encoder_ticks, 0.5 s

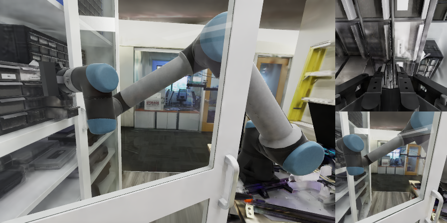R joints -174 -49 82 -207 -121 -87, 825 91 148, 90 -42 -9, 8 -4 100, 16. Camera 383 581 166, 3 -98 -20, -100 -5 5
66,1490,2977,-307,674,1058,16

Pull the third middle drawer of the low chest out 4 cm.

64,1501,2963,-302,674,1057,16
